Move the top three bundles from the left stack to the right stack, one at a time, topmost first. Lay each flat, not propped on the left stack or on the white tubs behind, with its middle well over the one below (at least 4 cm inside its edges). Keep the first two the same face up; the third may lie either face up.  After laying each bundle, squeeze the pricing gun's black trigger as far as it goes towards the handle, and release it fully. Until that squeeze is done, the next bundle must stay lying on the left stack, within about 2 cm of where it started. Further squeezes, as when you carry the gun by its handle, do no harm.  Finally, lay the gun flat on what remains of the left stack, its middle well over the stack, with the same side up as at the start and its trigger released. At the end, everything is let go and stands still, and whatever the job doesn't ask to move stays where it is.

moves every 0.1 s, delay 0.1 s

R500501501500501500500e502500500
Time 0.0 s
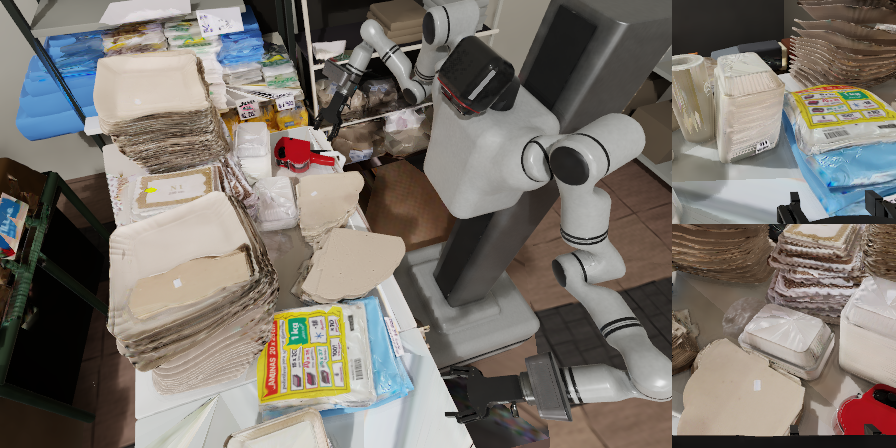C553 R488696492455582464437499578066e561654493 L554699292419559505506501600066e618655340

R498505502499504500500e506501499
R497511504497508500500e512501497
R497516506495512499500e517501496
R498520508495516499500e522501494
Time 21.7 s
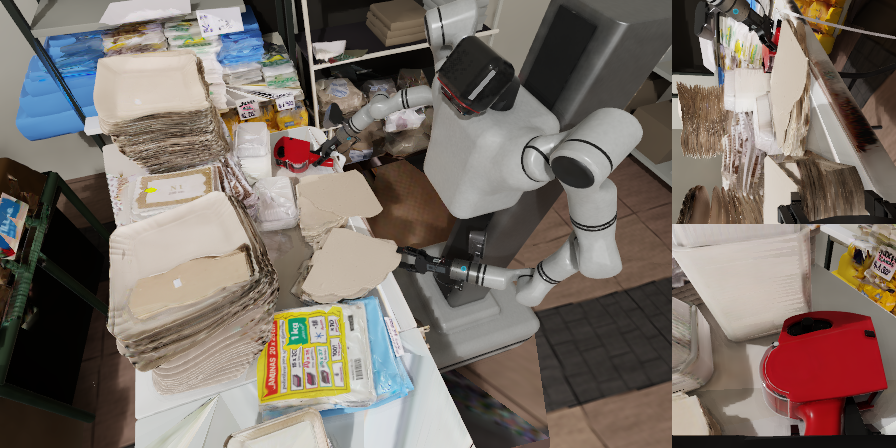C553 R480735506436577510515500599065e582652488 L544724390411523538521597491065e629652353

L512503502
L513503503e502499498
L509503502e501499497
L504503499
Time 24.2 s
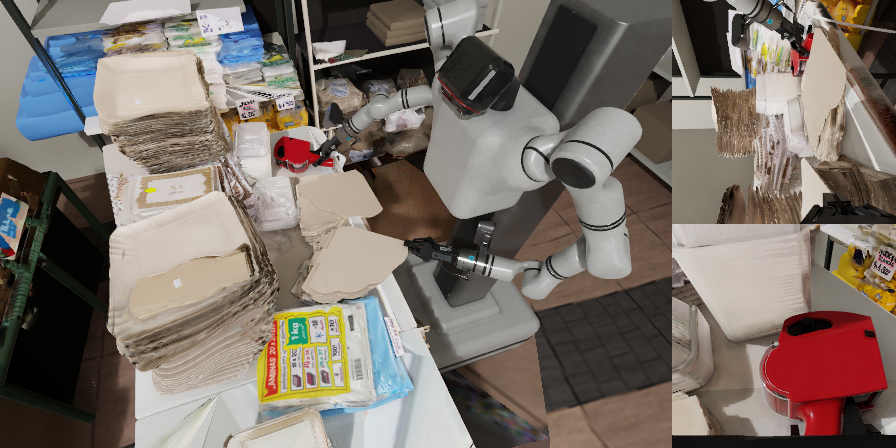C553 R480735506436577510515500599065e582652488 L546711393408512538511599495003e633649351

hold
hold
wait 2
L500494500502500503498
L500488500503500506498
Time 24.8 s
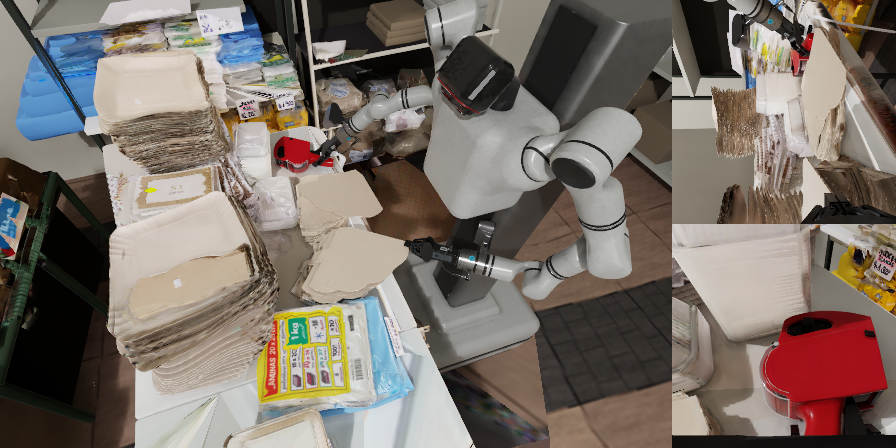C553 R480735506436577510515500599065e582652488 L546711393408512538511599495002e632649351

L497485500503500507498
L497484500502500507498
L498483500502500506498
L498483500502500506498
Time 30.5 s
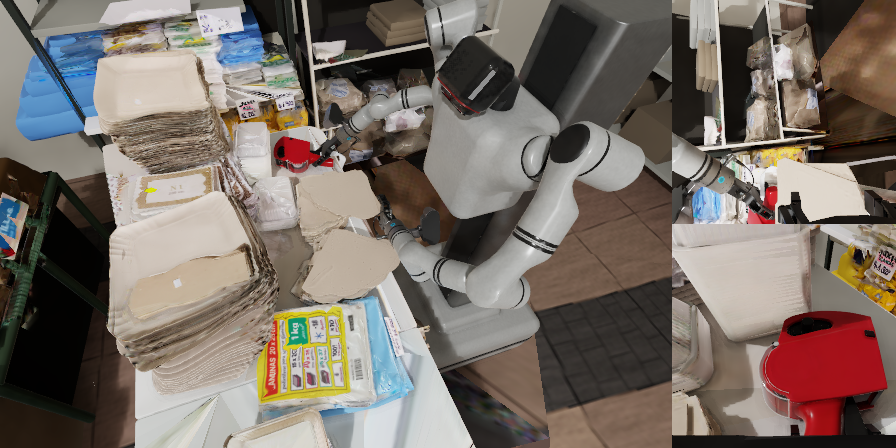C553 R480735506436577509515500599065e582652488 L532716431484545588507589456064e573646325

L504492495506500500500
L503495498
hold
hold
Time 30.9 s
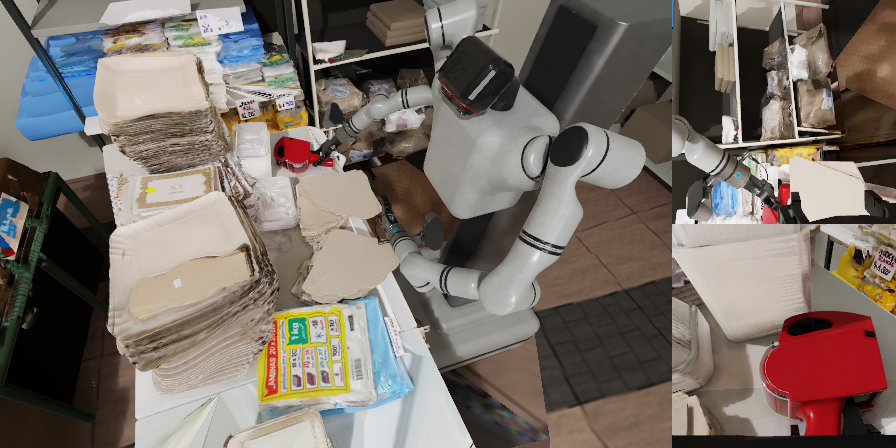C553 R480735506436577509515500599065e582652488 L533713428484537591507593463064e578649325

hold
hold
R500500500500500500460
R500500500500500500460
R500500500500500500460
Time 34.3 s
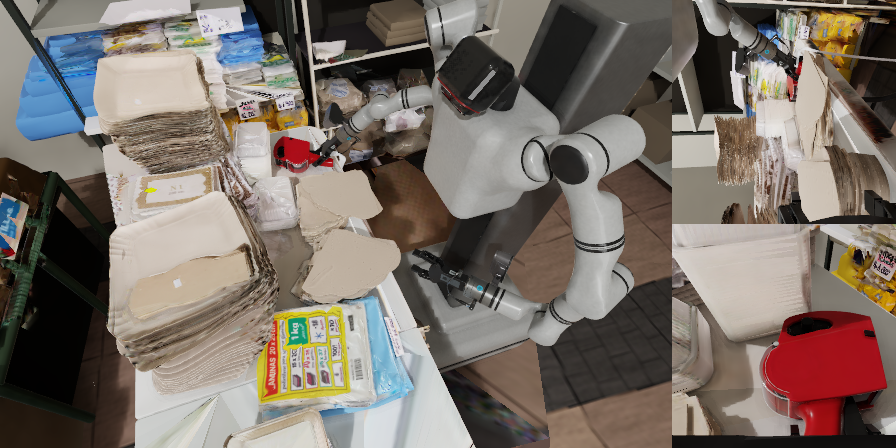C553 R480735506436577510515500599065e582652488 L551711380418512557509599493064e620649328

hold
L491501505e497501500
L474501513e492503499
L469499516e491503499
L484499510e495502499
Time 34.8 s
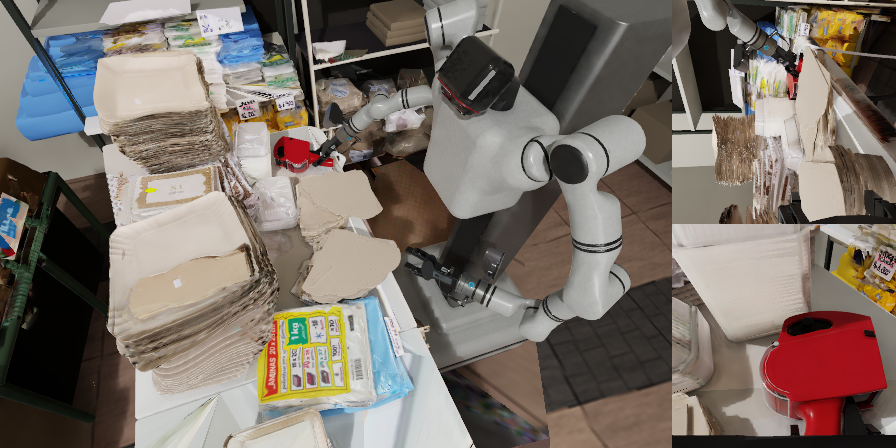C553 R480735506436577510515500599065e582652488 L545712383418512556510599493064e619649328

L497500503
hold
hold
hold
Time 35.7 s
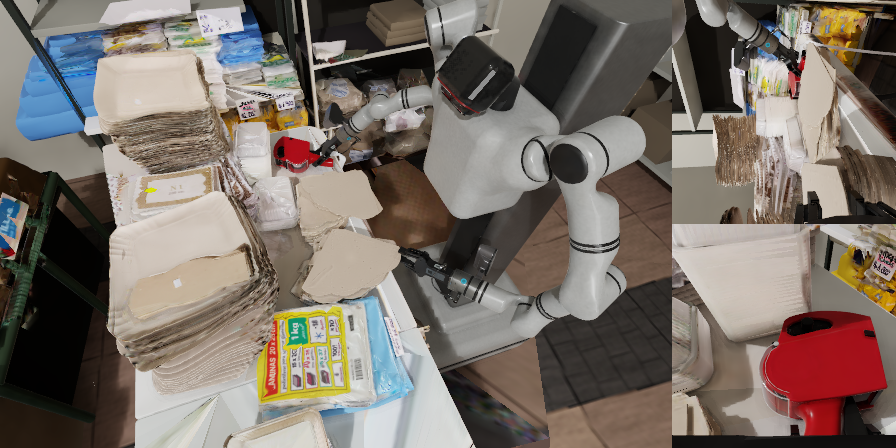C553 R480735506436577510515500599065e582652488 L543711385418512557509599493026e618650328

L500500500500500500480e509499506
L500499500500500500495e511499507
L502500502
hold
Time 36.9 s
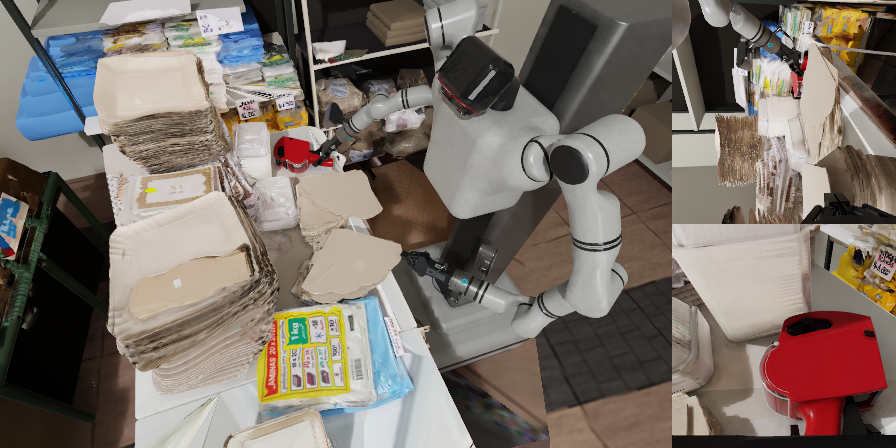C553 R480735506436577510515500599065e582652488 L543710384418509557508600495002e620650330

L498485502504500505498
L499484501503500505498
L500484500503500505498
L500485500503500505498
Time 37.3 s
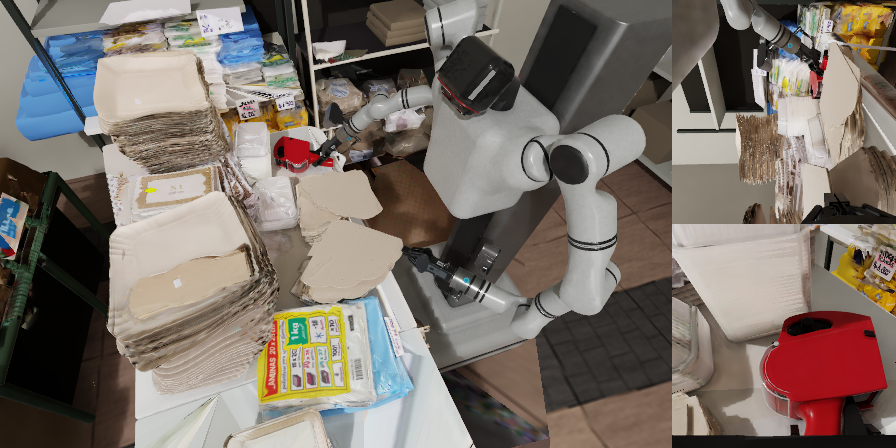C553 R480735506436577510515500599065e582652488 L543704385418501557501600500002e619651332

L499490500502500503498
L499496500
Le503500503
Le503500503
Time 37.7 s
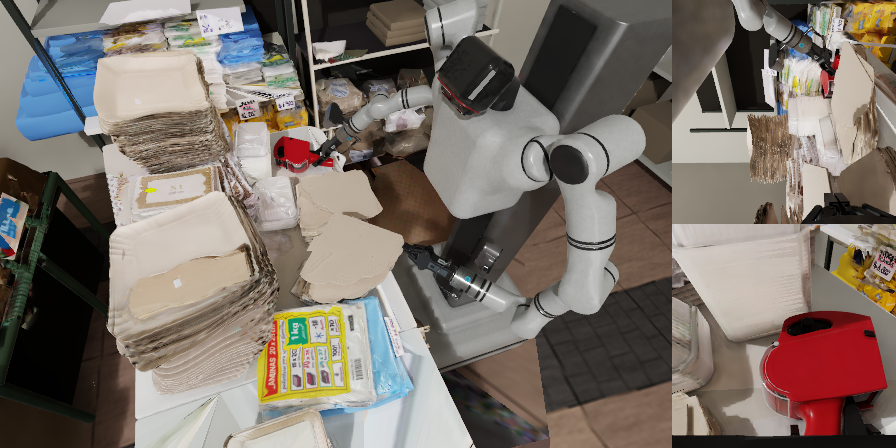C553 R480735506436577510515500599065e582652488 L543701385418497557497600502002e618652332

hold
hold
hold
hold
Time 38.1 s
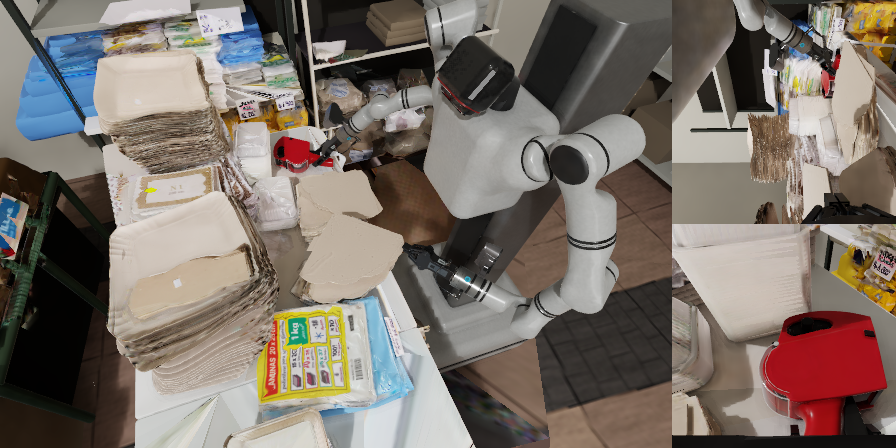C553 R480735506436577510515500599065e582652488 L543701385418496557497600502002e619652333

hold
hold
hold
L499499504501502500498e497501499
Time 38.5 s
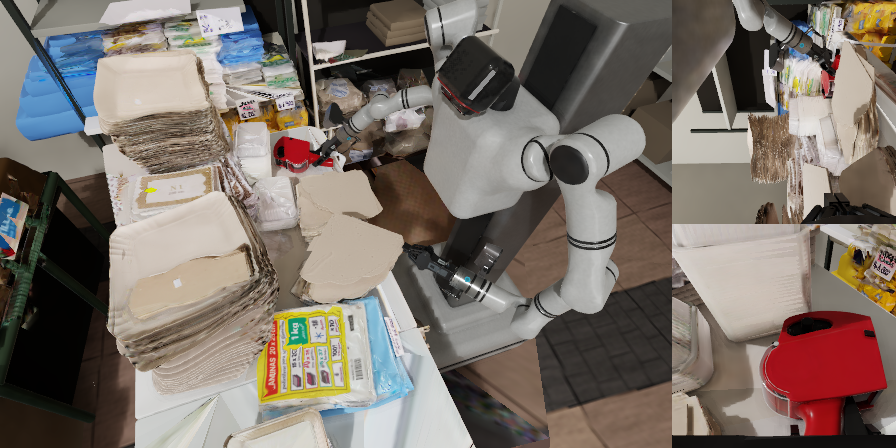C553 R480735506436577510515500599065e582652488 L543701385418496557497600502002e618652333

L495498515502507500498e491502497
L491497529503514499498e481504495
L488497541503520499498e473506494
L488497549502525498498e465507495
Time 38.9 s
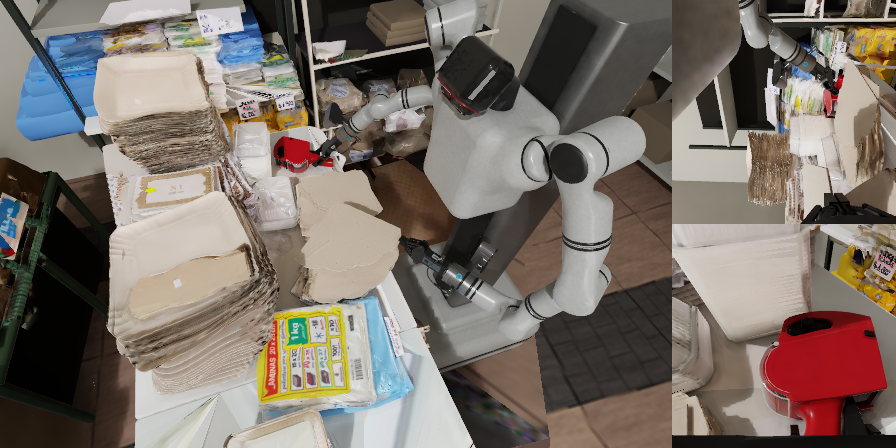C553 R480735506436577510515500599065e582652488 L541701393426496568500600506002e613653331

L490499554499528498498e459505496
L493503554495528498498e455504497
L494507551492528498498e453501500
L493509544489526499498e452499503
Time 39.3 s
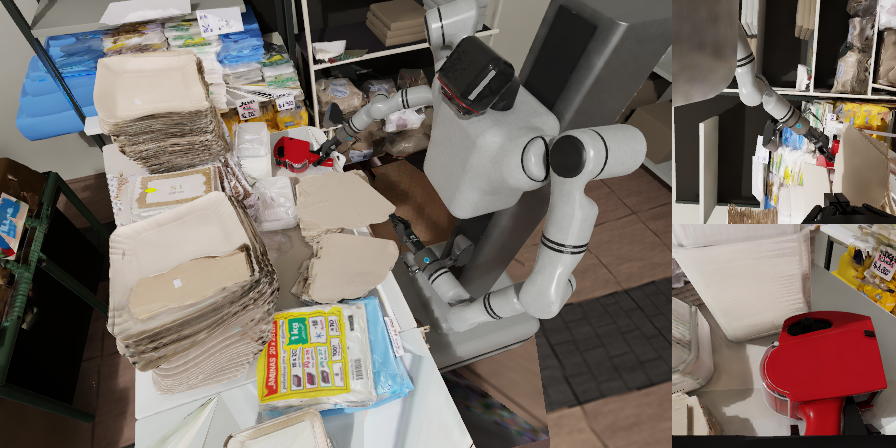C553 R480735506436577510515500599065e582652488 L537702414458502591508600502002e597654330

L491511538487522500498e455496505
L489511532486518502498e459494507
L487510526486514503498e465493508
L486507520488510503498e471494508
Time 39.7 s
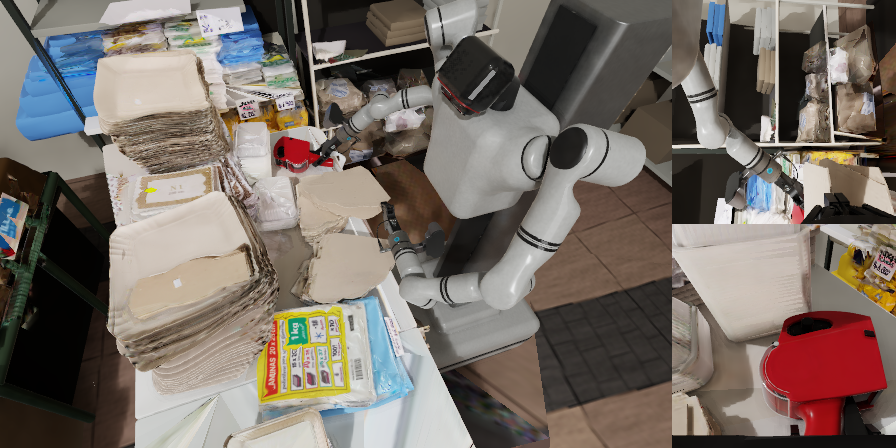C553 R480735506436577510515500599065e582652488 L533708428485520597508598481002e580653332

L487504514491507504498e478495507
L492501508495504503498e487497505
L497500504498502502498e494499503
L499500502
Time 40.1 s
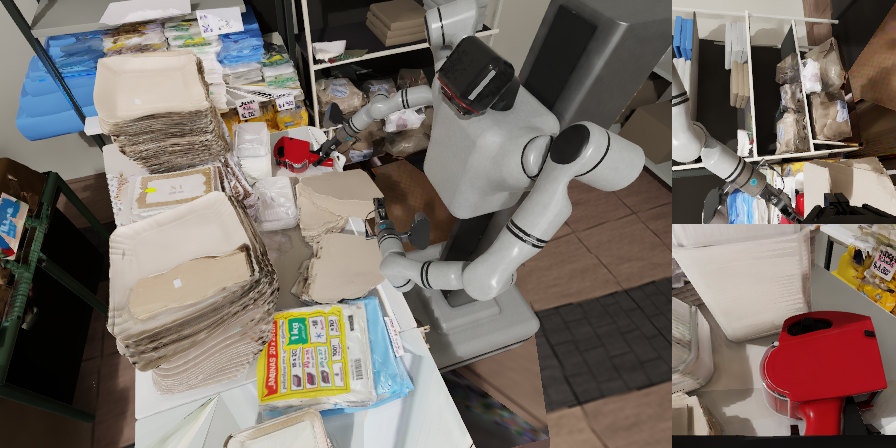C553 R480735506436577510515500599065e582652488 L529710433493531595503595469002e572651334

hold
hold
hold
L500505502497500500540
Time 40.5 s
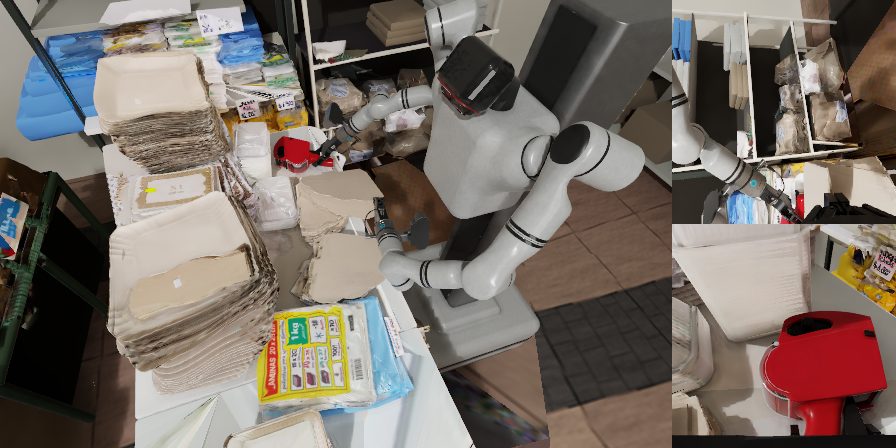C553 R480735506436577510515500599065e582652488 L529710433493531595502595469002e572651334

L500512503494500499540
L501510502494501500540
L500510501494500500534
L500512501493500500521
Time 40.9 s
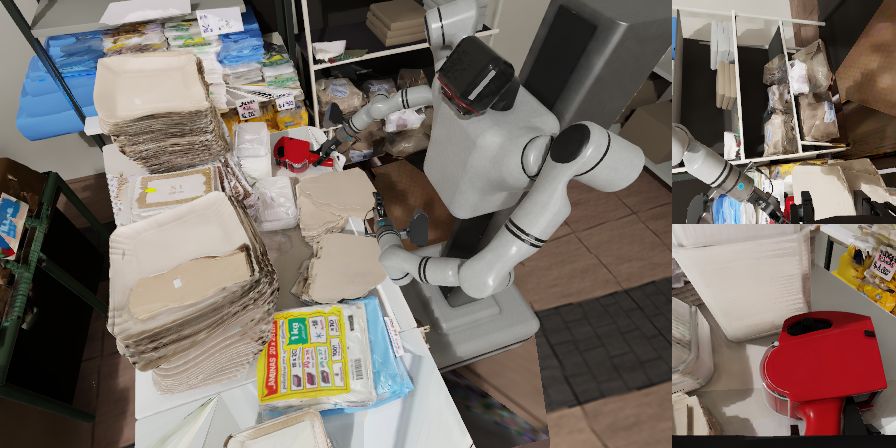C553 R480735506436577510515500599065e582652488 L529713434493538592503593462050e571650334

L500512501494500500509
L499505500497500500500
Le495497498
L502500496498501500500
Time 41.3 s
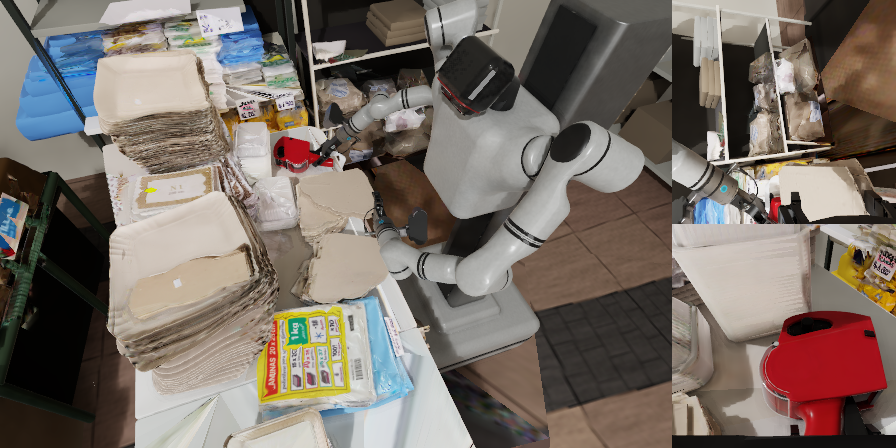C553 R480735506436577510515500599065e582652488 L529717435493543590504590457064e570650334

L503500492
L503501490497500501500
L503502491
L502501492
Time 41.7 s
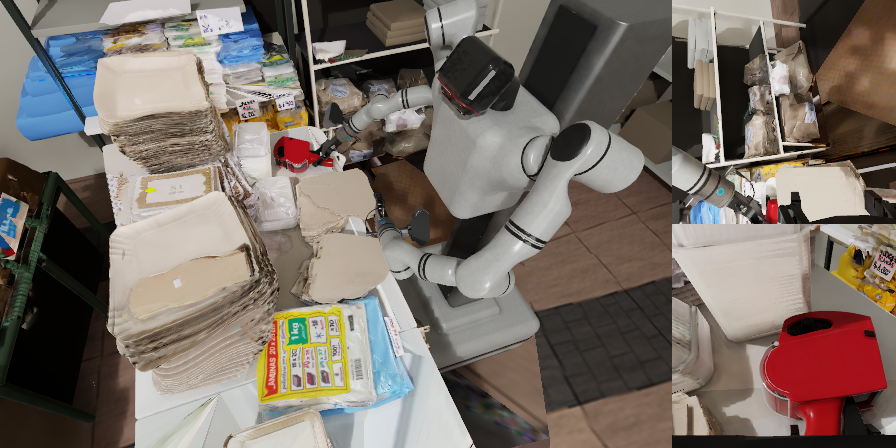C553 R480735506436577510515500599065e582652488 L530717432494546589503589454064e569648330

L503501493
L504501493
L503501495
L503495496503500500500
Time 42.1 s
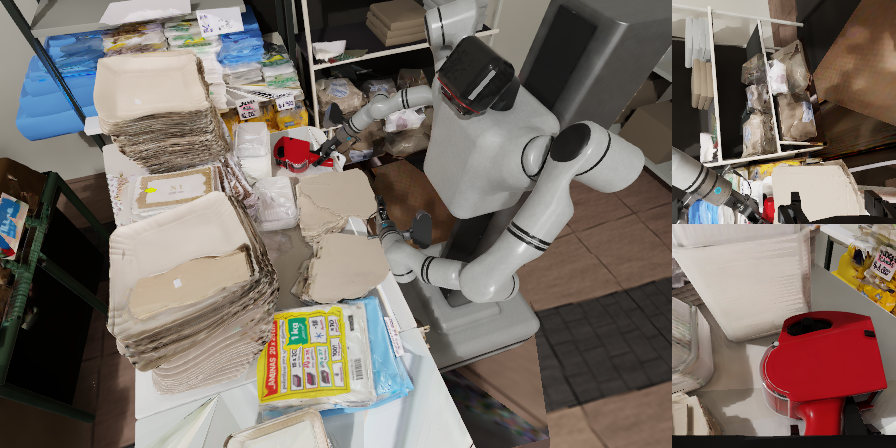C553 R480735506436577510515500599065e582652488 L531717430493547588503588453064e570647329

L503488495507500500500
L502488492508500499500
L503490493506500499500
L502495498503500499500
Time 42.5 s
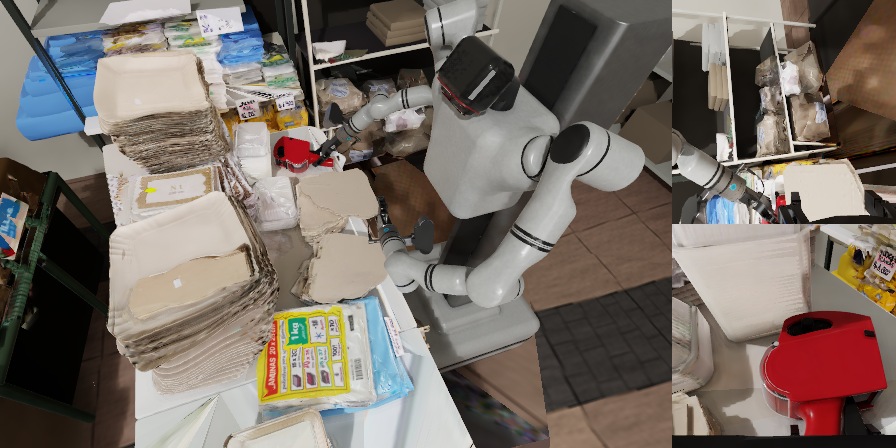C553 R480735506436577510515500599065e582652488 L532713427493539592502592461064e573648328

hold
hold
hold
hold
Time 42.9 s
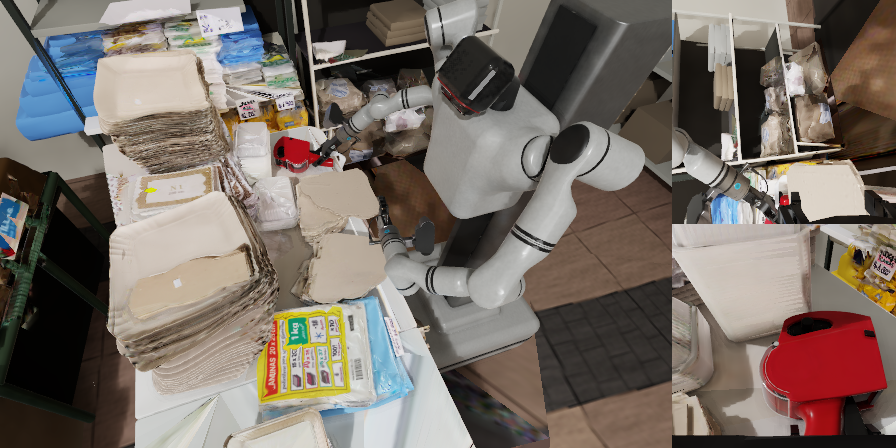C553 R480735506436577510515500599065e582652488 L532712427493538592503593462064e573649328

R500500500500500500460
R500500500500500500460
R500500500500500500460
R501501500500500500460
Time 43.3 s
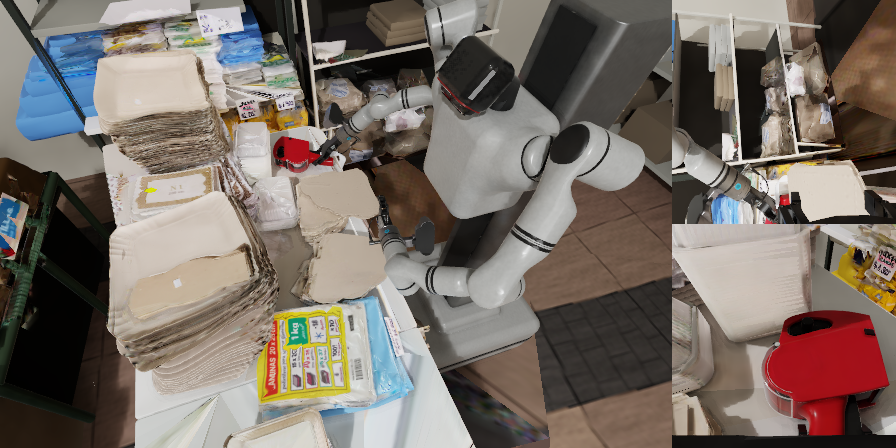C553 R480735506436577509515501599051e582652488 L532712427494538592503593462064e573648328

R501501501500500500460
R500500501500500500460
R501500500
R501500500500500500516
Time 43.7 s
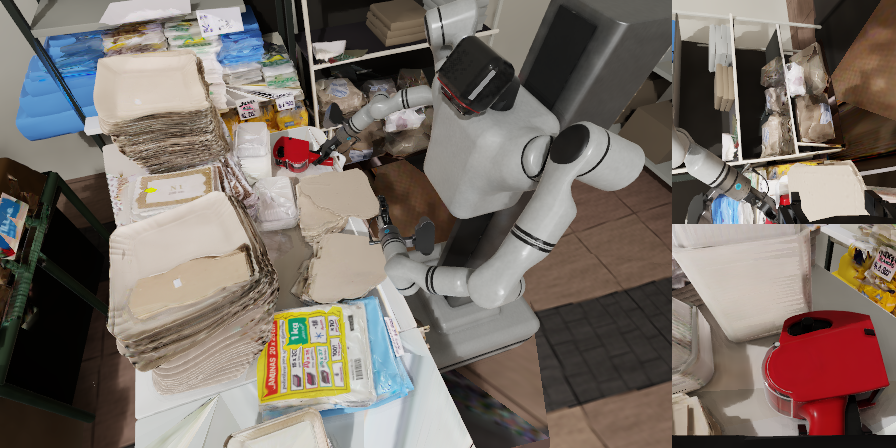C553 R480735506436576509515501599051e582652489 L532712427494538592503593462064e573648328

R501500500500500500516
R500500500500500500514
hold
hold
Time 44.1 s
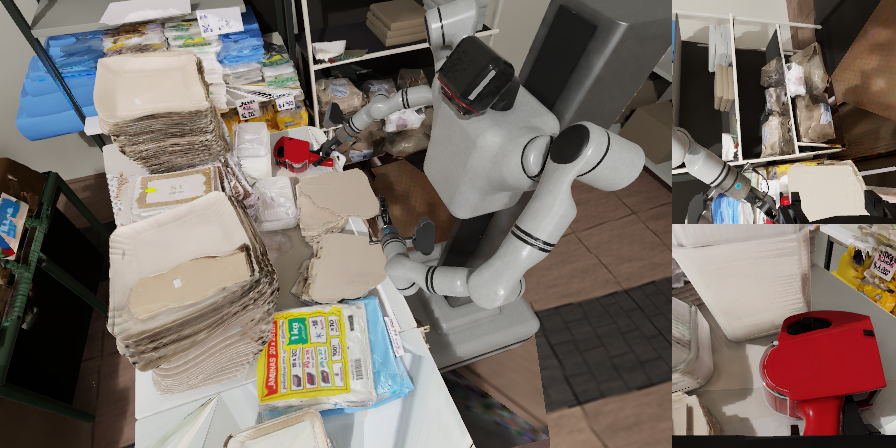C553 R480735506436576510515500599065e582652489 L532712427494538592503593463064e574649328

hold
L503499499501499500500e506502498
L509498496502497500500e518505496
L516497492503495499500e533508494
L520499486502493499500e546509494
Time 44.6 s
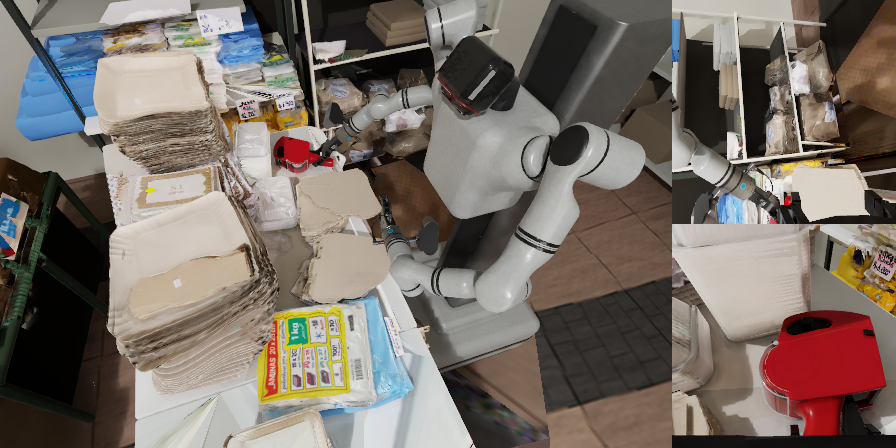C553 R480735506436576509515500599065e582652489 L534711427491535593503594465064e579650327

L523499482502491499500e555508497
L523501479500490499500e560505501
L522504477498490499500e559501505
L520505478497490500500e553497507
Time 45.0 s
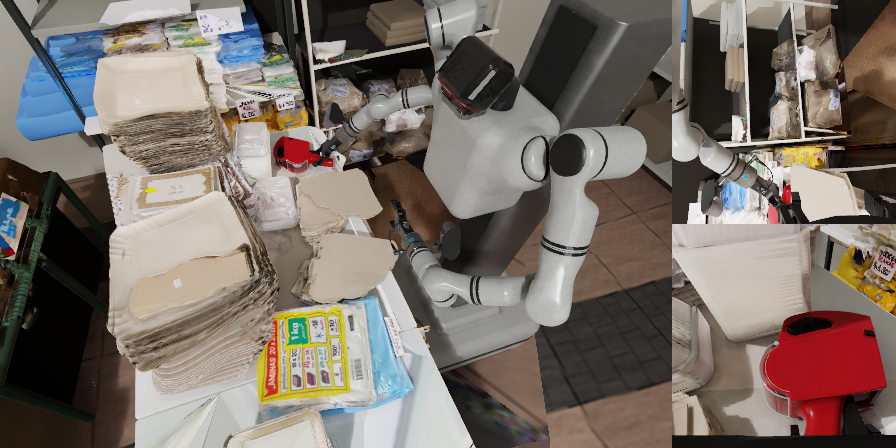C553 R480735506436576509515500599065e582652489 L542710419480533592508594467064e599652326

L517506481496492499500e542495507
L511505487497495499500e526496506
L505502494e511498503
L502501498
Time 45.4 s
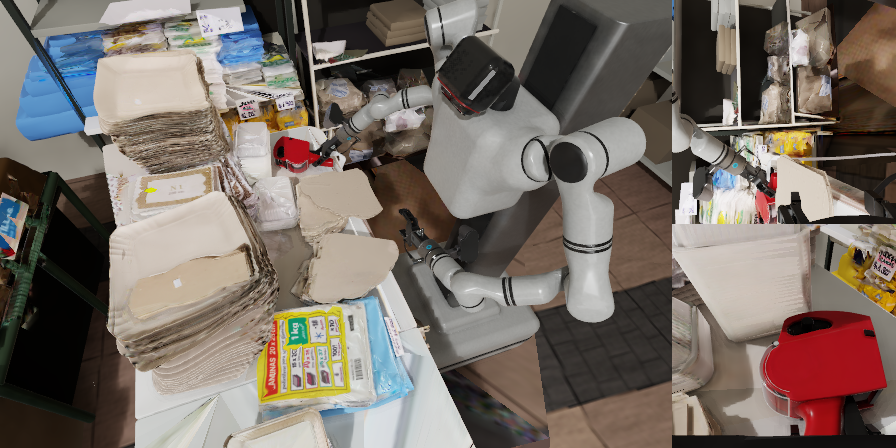C553 R480735506436576509515500599065e582652489 L547711413471537588511593465064e614651329

hold
hold
hold
R500500500500500500460
R500500500500500500460
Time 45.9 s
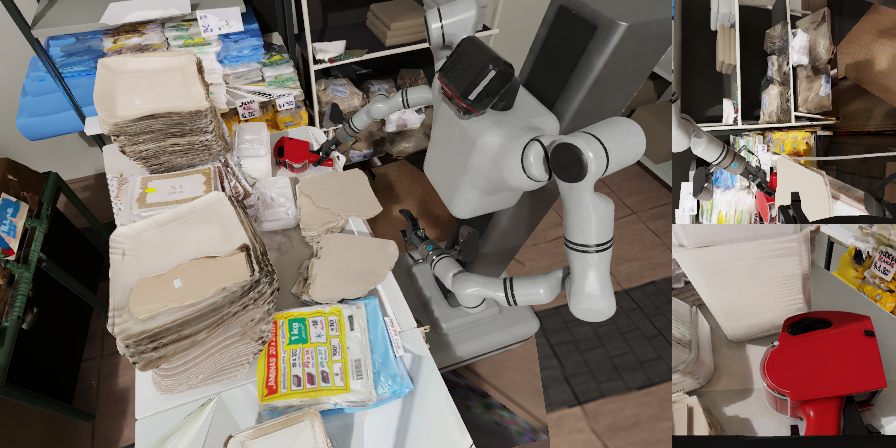C553 R480735506436576509515501599060e582652489 L548711413471537588511593465064e615651329

R501500501500500500460
R501501501500500499460
R501501501500500499460
R501501500500500500460
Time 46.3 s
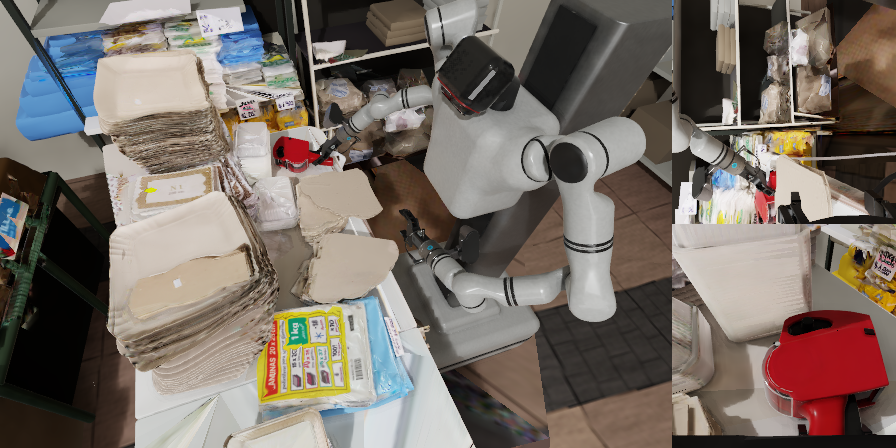C553 R480735506436577509515501599051e582652489 L548711413471537588511593465064e615651329

hold
hold
R503495502501501504490
R505489503502501508490
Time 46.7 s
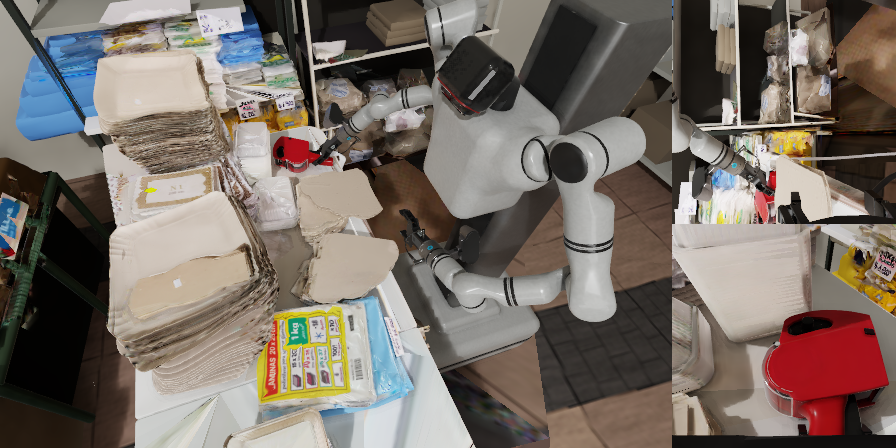C553 R481735506436576509515500599051e583652489 L548711413471537588511593465064e615651329

R503488503501500508490
R501486503501500509490e514490507
R503484505502500510490
R505484507502500510490
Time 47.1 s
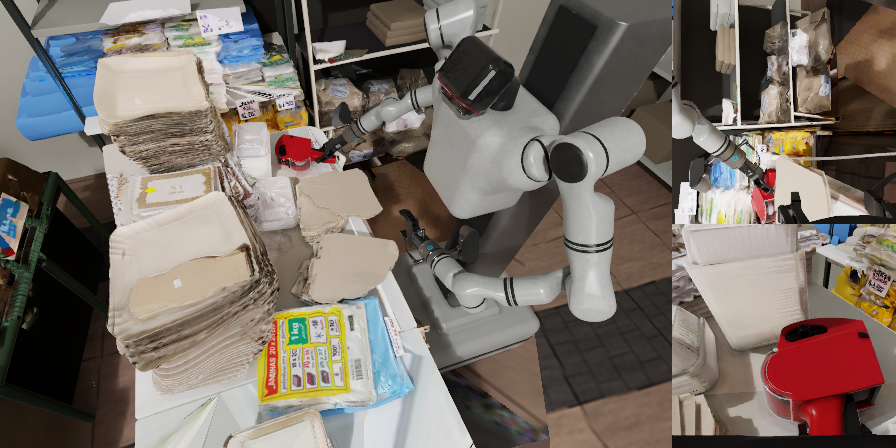C553 R483732506428569510515501599050e589649489 L548711413471537588511593465064e615651329

R504486507502501509490
R504485505502500508490
R505485502501500507490
R506484503502500507490
